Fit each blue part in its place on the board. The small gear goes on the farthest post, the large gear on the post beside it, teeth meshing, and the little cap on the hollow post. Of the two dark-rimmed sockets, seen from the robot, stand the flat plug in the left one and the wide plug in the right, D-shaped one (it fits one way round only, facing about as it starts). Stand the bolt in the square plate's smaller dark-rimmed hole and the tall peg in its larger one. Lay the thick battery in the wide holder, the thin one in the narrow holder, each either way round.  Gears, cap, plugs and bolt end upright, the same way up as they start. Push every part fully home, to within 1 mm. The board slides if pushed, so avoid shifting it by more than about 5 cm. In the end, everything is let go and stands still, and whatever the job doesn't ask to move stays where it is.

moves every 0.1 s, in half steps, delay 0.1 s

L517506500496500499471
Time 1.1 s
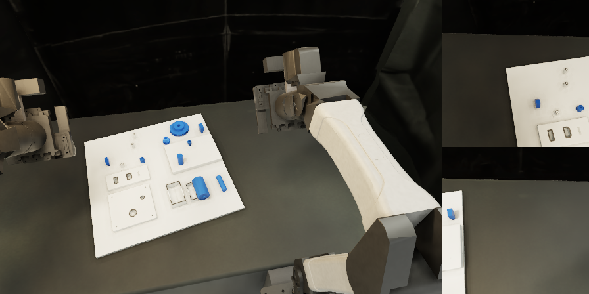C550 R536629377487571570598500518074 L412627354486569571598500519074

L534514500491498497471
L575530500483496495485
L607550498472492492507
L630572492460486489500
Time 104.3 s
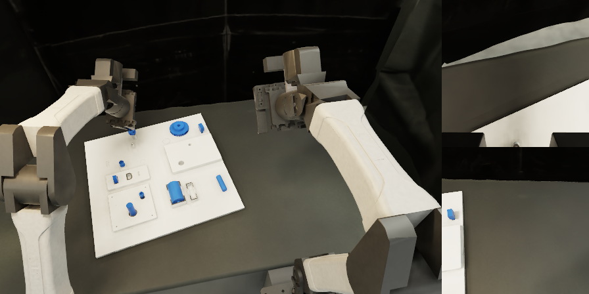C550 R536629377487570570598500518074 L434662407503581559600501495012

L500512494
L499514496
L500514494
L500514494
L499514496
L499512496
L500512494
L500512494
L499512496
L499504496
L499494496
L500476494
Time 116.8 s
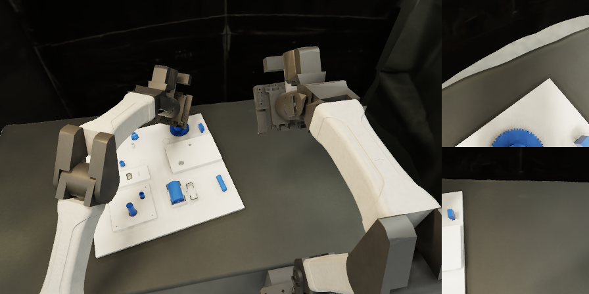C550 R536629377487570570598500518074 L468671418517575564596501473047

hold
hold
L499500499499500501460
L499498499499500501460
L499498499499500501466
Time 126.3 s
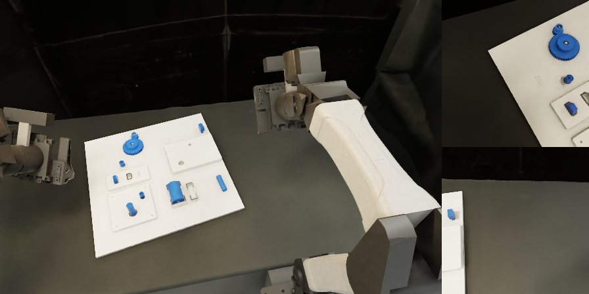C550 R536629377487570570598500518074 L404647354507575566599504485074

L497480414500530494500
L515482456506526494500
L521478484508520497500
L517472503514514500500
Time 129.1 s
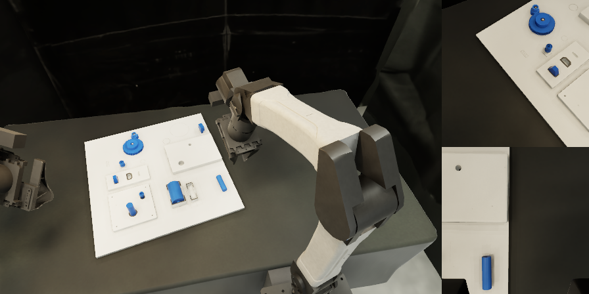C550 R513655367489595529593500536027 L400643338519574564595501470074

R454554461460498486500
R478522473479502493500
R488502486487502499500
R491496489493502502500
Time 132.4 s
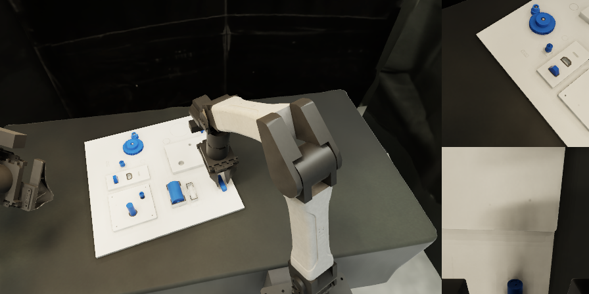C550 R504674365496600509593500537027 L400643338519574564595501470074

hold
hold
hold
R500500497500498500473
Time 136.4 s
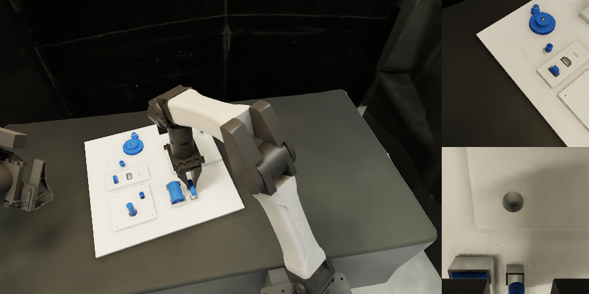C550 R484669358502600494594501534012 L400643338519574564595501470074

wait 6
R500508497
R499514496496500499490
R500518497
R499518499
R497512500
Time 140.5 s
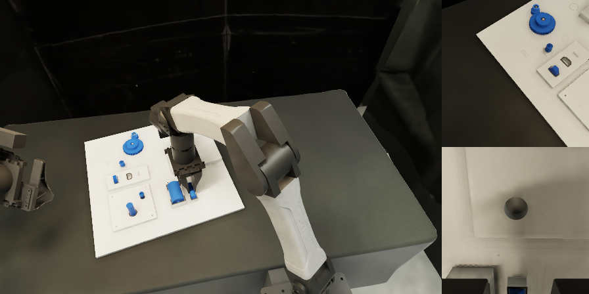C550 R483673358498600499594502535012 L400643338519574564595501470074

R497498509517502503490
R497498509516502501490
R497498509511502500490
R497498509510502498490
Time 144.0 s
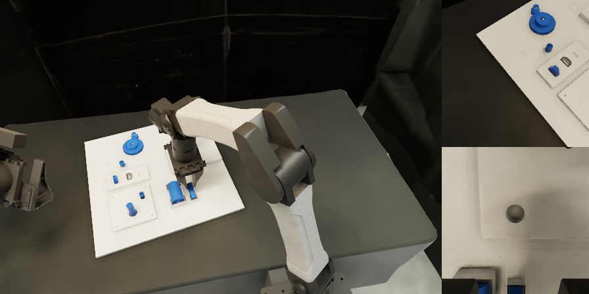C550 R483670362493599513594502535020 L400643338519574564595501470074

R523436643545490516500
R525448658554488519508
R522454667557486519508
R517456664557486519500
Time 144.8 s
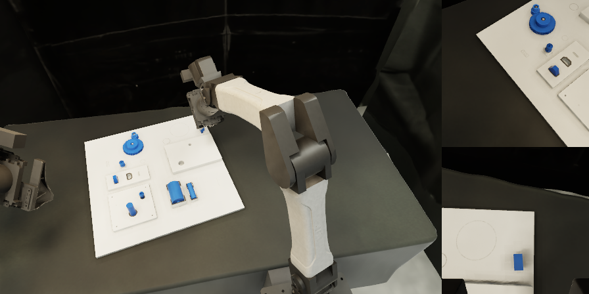C550 R491659408475577558592500539028 L400643338519574564595501470074

R492524509499488501500
R491532489490490499500
R495532482487492496500
R498532482487492496500
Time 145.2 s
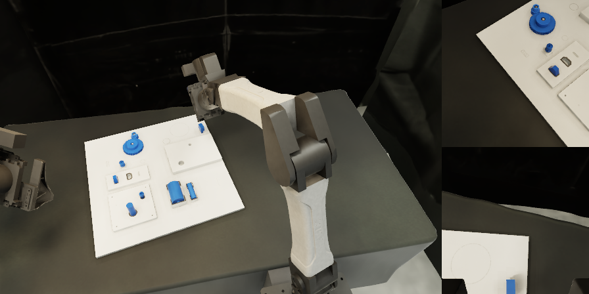C550 R490657413471572564591499542028 L400643338519574564595501470074

R498534482486494497500
R498530482487494496500
R501522482489496497500
R504512484491498497500
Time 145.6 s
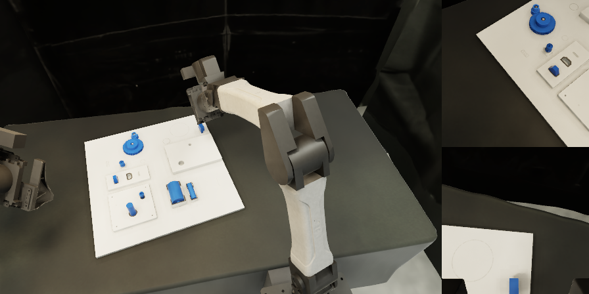C550 R490660412470573561590500544028 L400643338519574564595501470074

R503504489494500497500
R504500493
R503498497
R501496501
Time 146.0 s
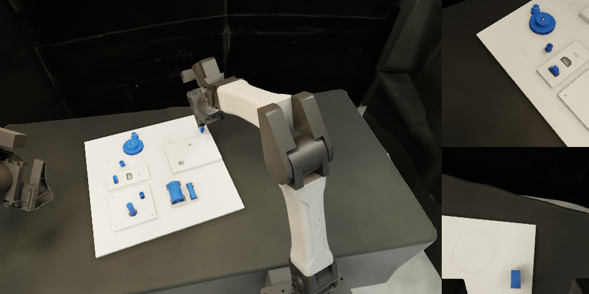C550 R490662410471576558590501545028 L400643338519574564595501470074

R499494504
R499492504
R499492504
R500492506
R500492506
R500492506
R499492504
R493502513
R488512521
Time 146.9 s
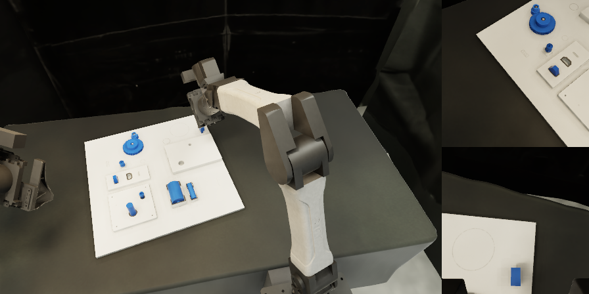C550 R490662410471576558590501545028 L400643338519574564595501470074

R482530533
R478550537
R483552531
R486540526
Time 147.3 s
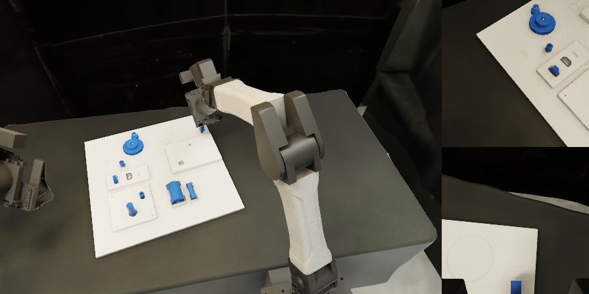C550 R488667413471577556590501545028 L400643338519574564595501470074

R489518520507502504500
R488504521511502505500
R489500520511502505500
R492504514507502504500
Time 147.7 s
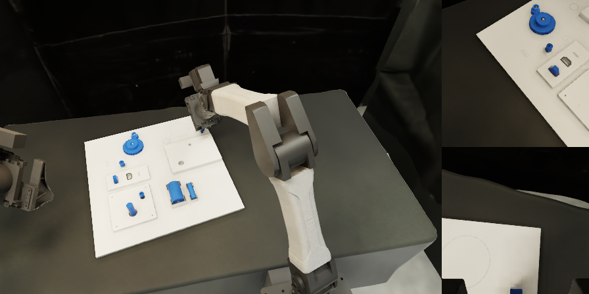C550 R488671415471578556590501545028 L400643338519574564595501470074

R494506509
R496508507
R496510507
R496508507
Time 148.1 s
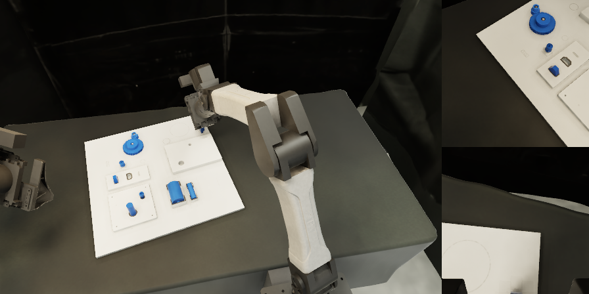C550 R487670416471577557590501545028 L400643338519574564595501470074

R497508506
R499510501
R499510499
R501508496
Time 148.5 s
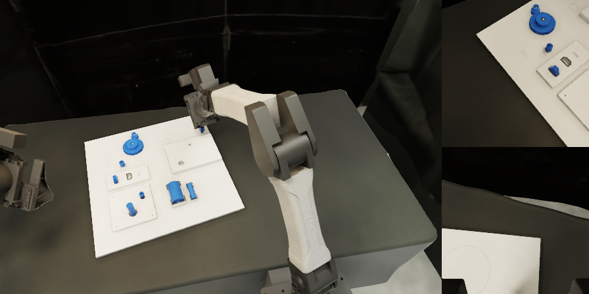C550 R487670417470575559590501544028 L400643338519574564595501470074

R503510494
R501508493
R501504496
hold
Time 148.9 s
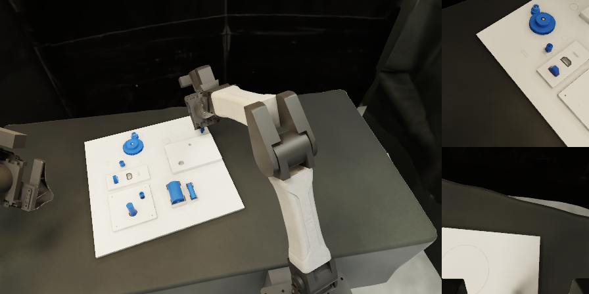C550 R487671417471575559590501544028 L400643338519574564595501470074

hold
hold
R499500499500500500473
R499500499500500500473
R500500497500500500487
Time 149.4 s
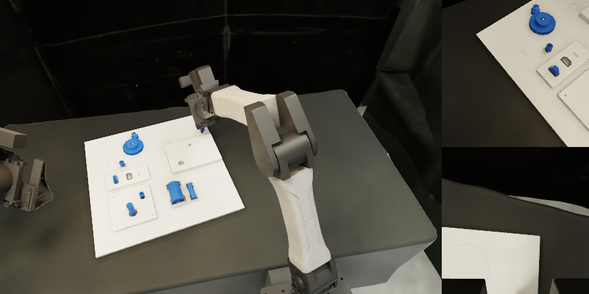C550 R487671417471575559590501544012 L400643338519574564595501470074

R500500497500498500491
R499500499500500500491
R500500497500500500491
R500494497
R500486497501498501491
R500476497503500503491
R501464496506500503491
R497452492
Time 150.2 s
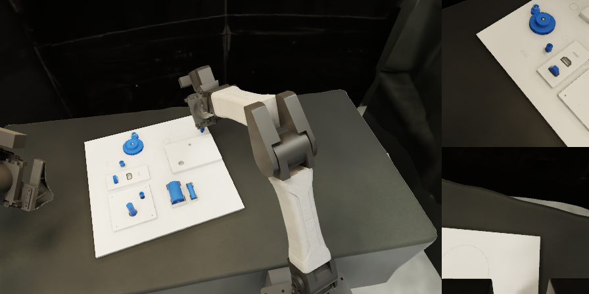C550 R487671417471575559590501544009 L400643338519574564595501470074

R494438489
R477414472501500501491
R463388455500502500491
R433384432499504499491
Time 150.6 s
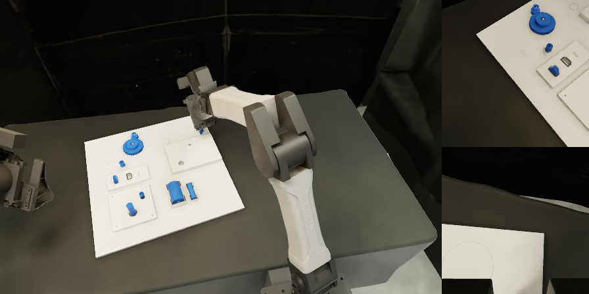C550 R485671414472577558590500544009 L400643338519574564595501470074

R411386416501506499491
R401404398500510497491
R402428388496512496491
R409440390494516494491
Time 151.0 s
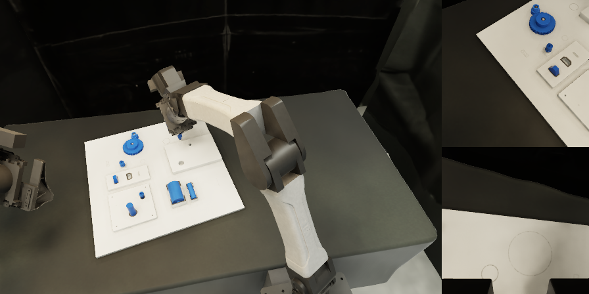C550 R468663400473579555589498545009 L400643338519574564595501470074

R412450395494518494491
R415464401493520493491
R418490401489520489491
R438522415487520485491
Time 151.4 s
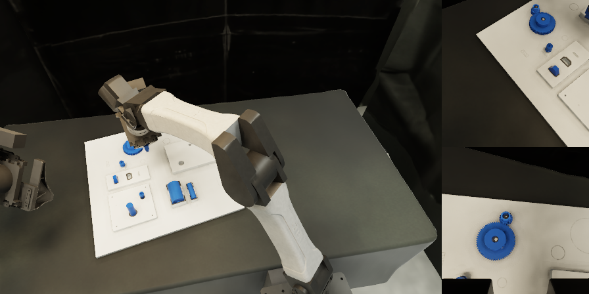C550 R448655382475579556590498543009 L400643338519574564595501470074

R458536431487518485491
R488546461491516486491
R498544484494512492491
R507530504499510496491
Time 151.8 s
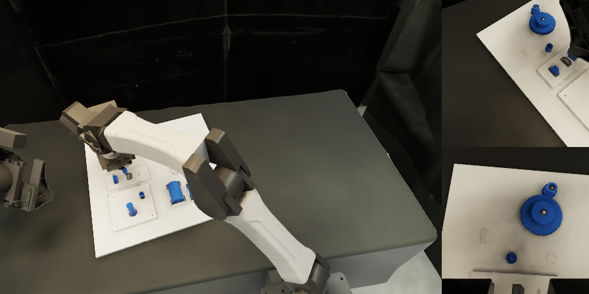C550 R437663369482584552592495540009 L400643338519574564595501470074

R504522510501508499491
R503516508
R499514510
R499506513
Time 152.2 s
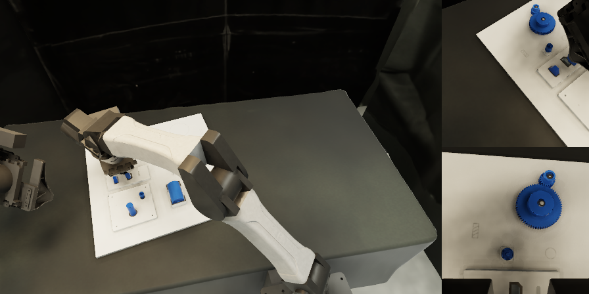C550 R438667369485584552592493537009 L400643338519574564595501470074

R497502514
R499502513
R499500513
R499500513
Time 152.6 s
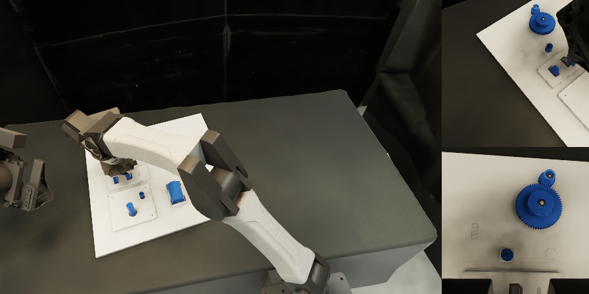C550 R438667369486584552593493537009 L400643338519574564595501470074

R499500510
R497500506
R497496506
R499494504
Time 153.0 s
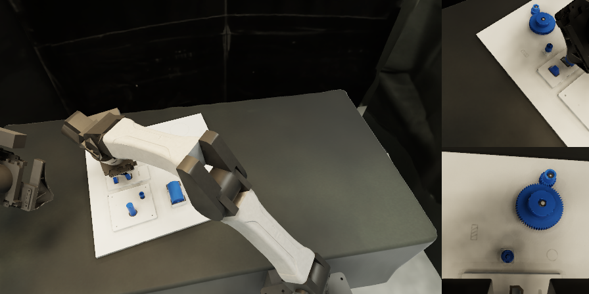C550 R438668369486584552593493536009 L400643338519574564595501470074

R499494504
R499494504
R500494503
R500494503
R500494503
R500494503
R500494503
R499496501
R499496501
R497494500
R497496500
R497496500
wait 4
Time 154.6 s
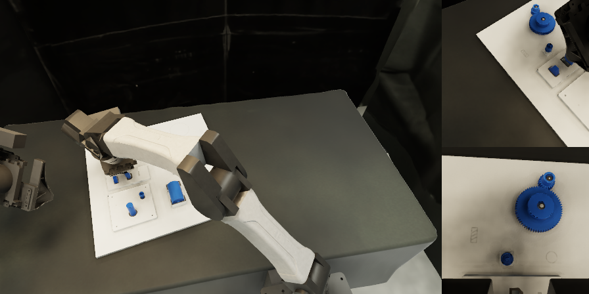C550 R438668370485584553593493536009 L400643338519574564595501470074

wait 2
R503504500
R503510500500500497491
R503512500
R504514499
R504514499
R504514499
R506516497
R506516497
R507516496
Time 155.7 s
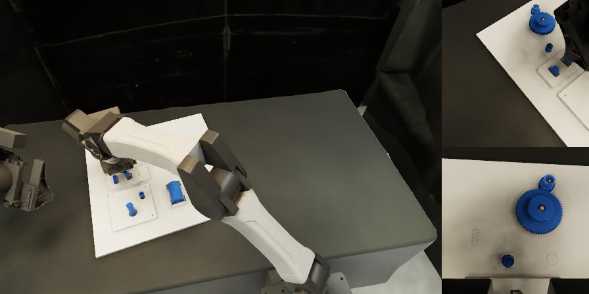C550 R437667370485583553593494536009 L400643338519574564595501470074

R507516496496500496491
R507514496496500496491
R506510497
R506508497
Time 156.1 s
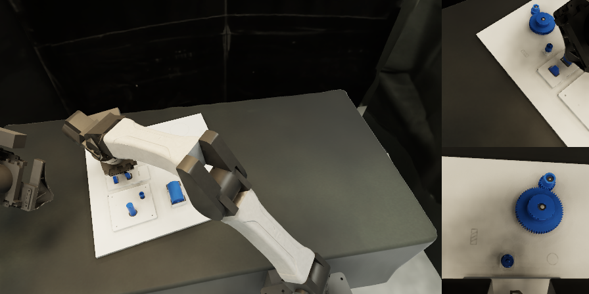C550 R438669370485583553593493536009 L400643338519574564595501470074

R504506496
R504504496
R504504496
R504504496
R504502496
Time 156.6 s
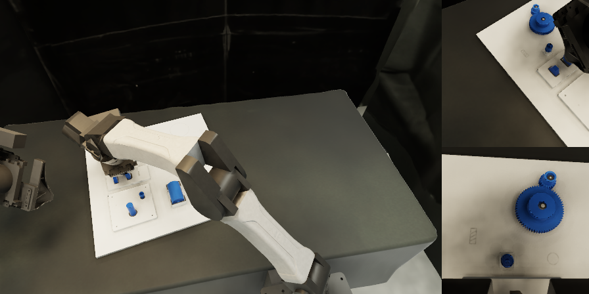C550 R438669370486584553593493536009 L400643338519574564595501470074

R503500497
R503500497
hold
hold
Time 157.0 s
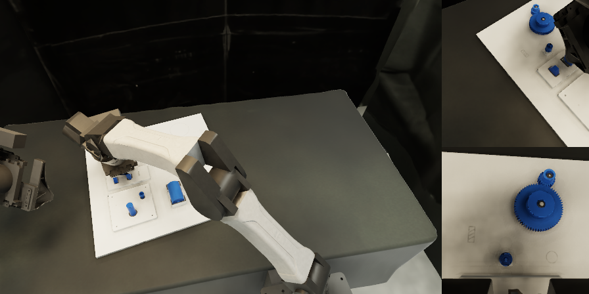C550 R438669370486584553593493536009 L400643338519574564595501470074

hold
R500502497
R500504494497498500491
R493504493496496501491
R487504490493496504491
R481504490492494506491
R476504488492492509491
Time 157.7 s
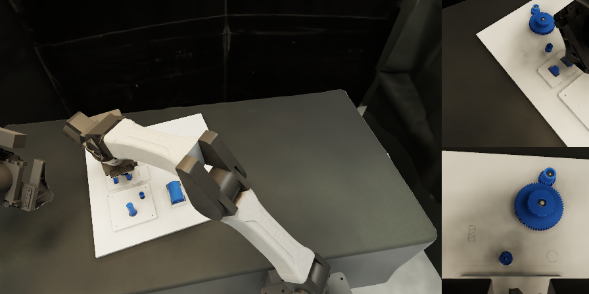C550 R438670370486584552593493536009 L400643338519574564595501470074

R476504490493494507491
R477504495497496506491
R477504500501496504491
R480504506504498504491
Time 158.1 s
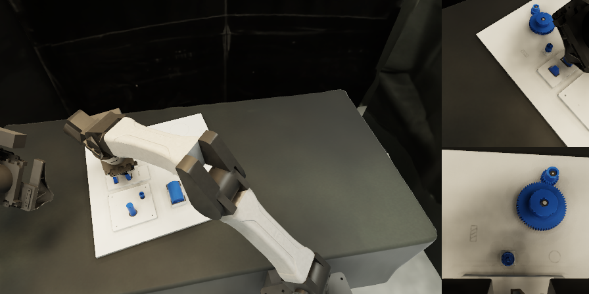C550 R438670370485585550593495536009 L400643338519574564595501470074

R486506506511500508491
R492510506519502512491
R496514504523502517491
R501516504526502517491
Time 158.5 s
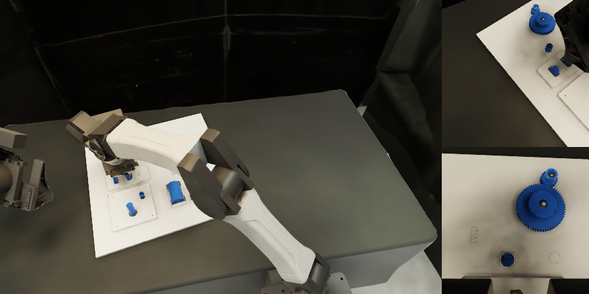C550 R438670370482583553593497536009 L400643338519574564595501470074

R504520504526502514491
R504524501523502511491
R501526501517500505491
R503526503510500501491
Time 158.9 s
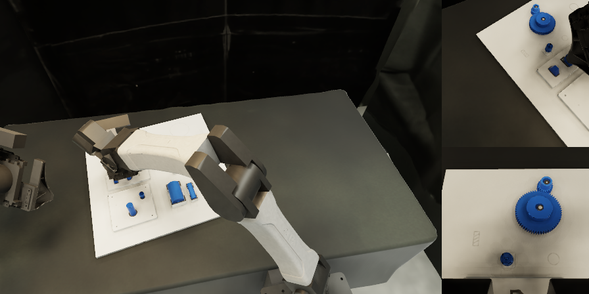C550 R438669370475575561594502535009 L400643338519574564595501470074

R501526501506500497491
R504526499
R506526497
R506526497503498494491
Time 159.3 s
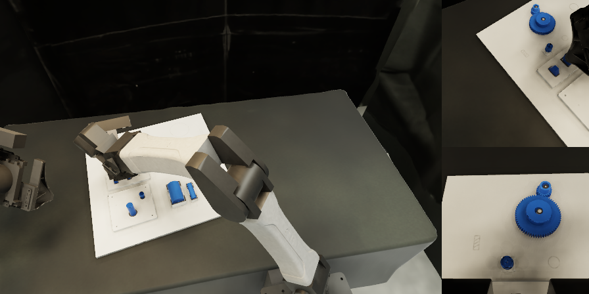C550 R438669370474573563594503534010 L400643338519574564595501470074

R506526494
R504518493500498494491
R506506494
R507506496
